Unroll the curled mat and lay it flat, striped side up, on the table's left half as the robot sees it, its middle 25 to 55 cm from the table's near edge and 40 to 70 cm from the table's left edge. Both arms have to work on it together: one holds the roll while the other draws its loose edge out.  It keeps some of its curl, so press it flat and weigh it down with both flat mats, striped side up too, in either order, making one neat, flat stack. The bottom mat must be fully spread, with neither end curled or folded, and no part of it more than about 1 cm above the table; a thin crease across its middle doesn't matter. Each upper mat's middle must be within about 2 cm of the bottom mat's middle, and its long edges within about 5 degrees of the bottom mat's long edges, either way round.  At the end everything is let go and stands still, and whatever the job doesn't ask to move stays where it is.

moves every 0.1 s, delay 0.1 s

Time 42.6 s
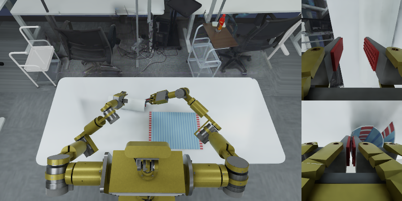C560 R491820427423562513483500402003e599763351 L454797421521571568487571431038e390786333

L499512491507500499521
L499512493509500498521e494525464
L498515492509500499516e496526458
L499515491507500499500
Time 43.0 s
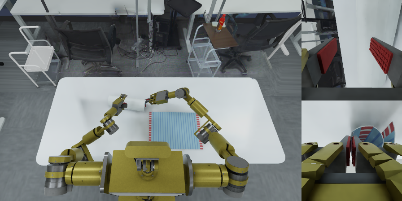C560 R491820427423562513483500402003e599763351 L454801419522560576489579440058e385795320

L499511494504500499500
R500498501 L499510496506500499521e498514469
R500495501 L500509497509500498521e498516461
R500495500 L499513495507500498516
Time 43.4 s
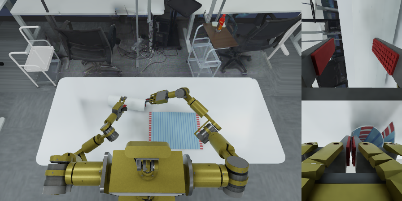C560 R491819428423562514482500402003e599763351 L454804417524551583490586450074e383800307

R500496500 L498511497507500499505
R500497500 L499509498505500500500
R500496500 L499509497505500500506e502507474
R500495500 L499506497506500499506e503507471
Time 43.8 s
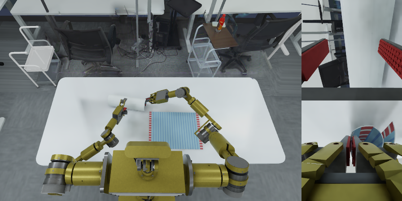C560 R491818427423562514482500402003e600762351 L454807416525542587491591458078e380804296

R500495500 L499509495505499498505
R500496500 L499506497505499499500
R500496500 L499506497504500500500
R500497500 L499505498504500499500
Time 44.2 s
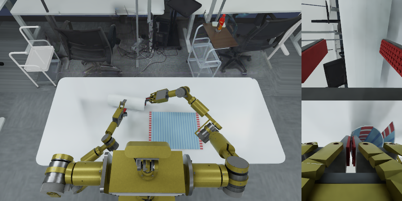C560 R491816427423562514482500402003e600762352 L454809415525535590493594466081e380805287

R500497500 L499505498504500499500
R500498500 L499505498
R500498500 L499504498502500500500
R500498500 L499502499504500499500
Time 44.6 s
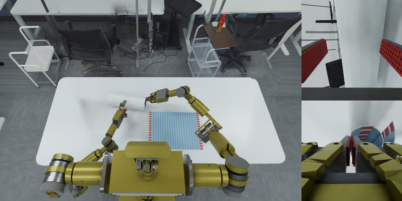C560 R491815427423562514482500402003e600762352 L454811415525530592494595470081e380806282

R500498500 L499503499503500499500
R500498500 L499504499502499500500
L500502499503500500500
R500498500 L500503499503500499500
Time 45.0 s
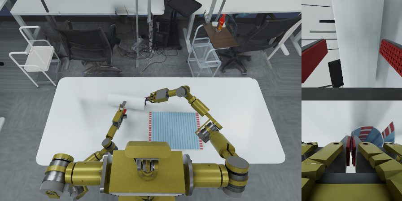C560 R491814427423562514482500402003e601761352 L453812414526526593495597475081e380806278

R500498500 L499503499503500499500
R500498500 L499503499503500500500
L499503499503500500500
R500499500 L499503499
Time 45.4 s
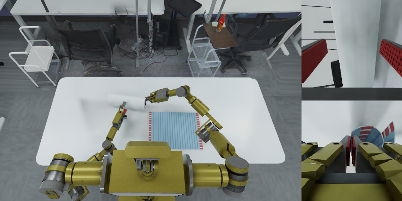C560 R491813427423562514482500402003e601761352 L453813414526521594496598480081e381806274

R500498500 L499503499502499500500
R500498500 L500502499503500499500
L499503499e499499497
L499502500
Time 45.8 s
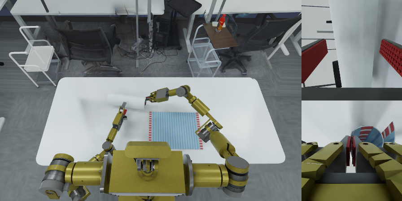C560 R491813428423562514482500402003e601761352 L453813414526518595497598482081e382806271

hold
hold
hold
L501502505
L502504510
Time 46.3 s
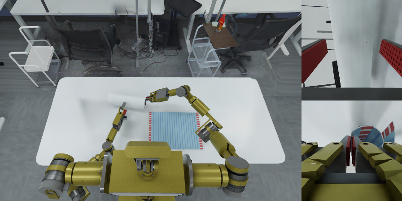C560 R491813427423562514482500402003e601761352 L453814414526518595496598482081e382806272

L502504513
L502502514
L501500509
L501500508
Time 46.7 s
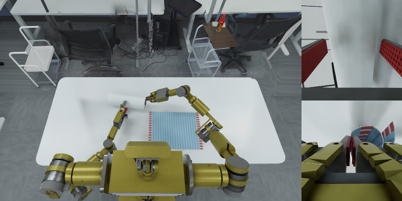C560 R491813427423562514482500402003e601761352 L454815419526518595496598482081e384806276

L502500511
L502499511
L502498509
L501494504499499500500
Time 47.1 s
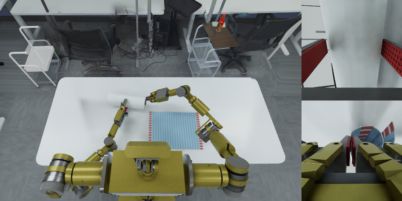C560 R491813427423562514482500402003e601761352 L454815423526518595497598482081e384806280

L500490501497500501500
L501486498492500501500
L501484497488500502500
L504481497486501502500
